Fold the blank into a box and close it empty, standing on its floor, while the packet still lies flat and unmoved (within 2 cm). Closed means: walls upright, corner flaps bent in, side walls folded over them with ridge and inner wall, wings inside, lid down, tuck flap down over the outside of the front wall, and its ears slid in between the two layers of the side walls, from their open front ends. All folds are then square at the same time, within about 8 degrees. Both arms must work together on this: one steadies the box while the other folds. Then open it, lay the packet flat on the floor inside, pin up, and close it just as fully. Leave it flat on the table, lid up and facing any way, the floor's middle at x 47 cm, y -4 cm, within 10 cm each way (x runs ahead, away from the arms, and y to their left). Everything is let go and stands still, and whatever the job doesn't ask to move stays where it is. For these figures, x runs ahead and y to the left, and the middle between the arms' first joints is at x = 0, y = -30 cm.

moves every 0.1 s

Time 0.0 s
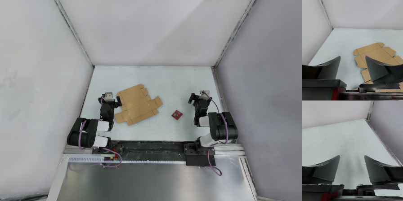C560 R587722395526518595596507473089 L427716394491507599600501509088

R483497494502489493460
R466494488504477486460
R451490483506467480468
R442480484509461477494
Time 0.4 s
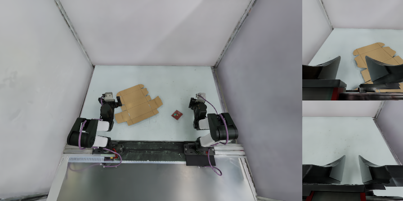C560 R581725391514520597599498486048 L427716394491507599600501509088

R439470486513459476500
R438470485514458476500
R438476482512458475500
R438484479510458474500
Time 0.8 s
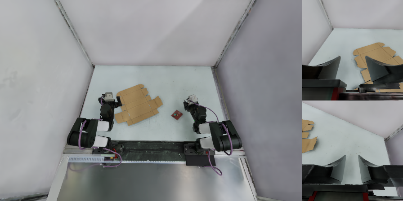C560 R564717388479510597595477522045 L427716394491507599600501509088

R438490476508457474500
R439494474506457473500
R439495475505458473500
R438492476506458474500
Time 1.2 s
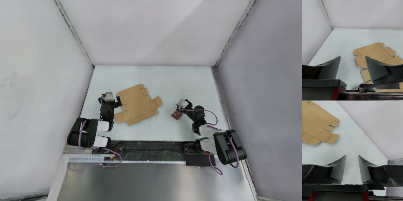C560 R543713380442513580566451556045 L427716394491507599600501509088

R436501475506460475500
R435515471505463476500
R434524469504465477500
R435526471504467478500
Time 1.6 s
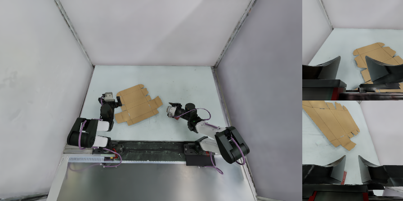C560 R522718370420527554528437573045 L427716394491507599600501509088

R437520475506468480500
R437515477508469481500
R437515476508469482500
R438517475508469482500
